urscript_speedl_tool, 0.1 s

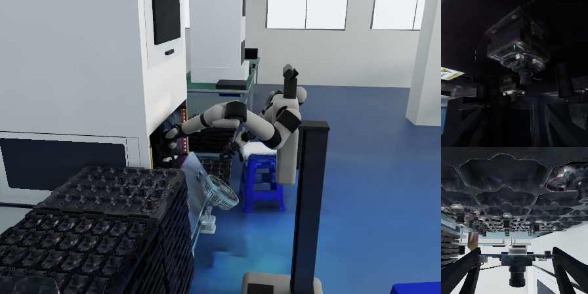R 6 894 2270, -76 65 1, -2 0 -100, 69. L -290 678 1711, -48 72 51, -75 -3 -66, 55. Camera 782, 0 34 94, 100 0 0

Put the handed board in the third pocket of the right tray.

speedl(in_tool([0.031, -0.008, 0.020, -0.02, 0.09, 0.09]), a=5) # right
rq_move(108) # right
speedl(in_tool([-0.002, 0.016, 0.005, -0.01, -0.02, -0.12]), a=5) # left
rq_move(97) # left
